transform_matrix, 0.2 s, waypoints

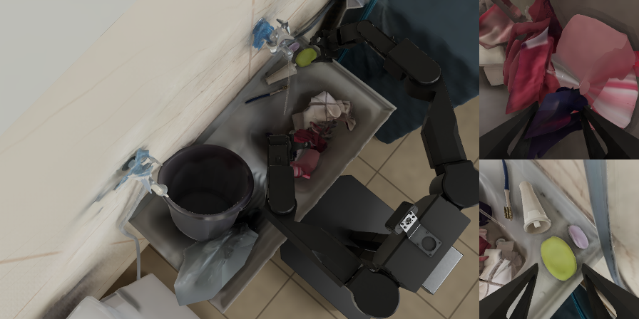R 637 -385 267, 46 39 -80, 74 -66 11, 69. L 463 -64 109, -23 -31 -92, -68 73 -8, 62. Camera 414 296 1615, 12 -13 -99, -75 -66 -1
right matrix: 0.487 0.740 0.464 0.637 0.638 -0.664 0.389 -0.385 0.597 0.107 -0.795 0.267; gripper: 0.069
left matrix: -0.700 -0.677 -0.227 0.463 -0.609 0.732 -0.305 -0.064 0.373 -0.076 -0.925 0.109; gripper: 0.062

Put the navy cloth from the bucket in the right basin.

right matrix: 0.485 0.743 0.461 0.638 0.642 -0.661 0.389 -0.383 0.594 0.107 -0.797 0.267; gripper: 0.070
left matrix: -0.700 -0.675 -0.232 0.462 -0.608 0.734 -0.302 -0.064 0.374 -0.070 -0.925 0.108; gripper: 0.058
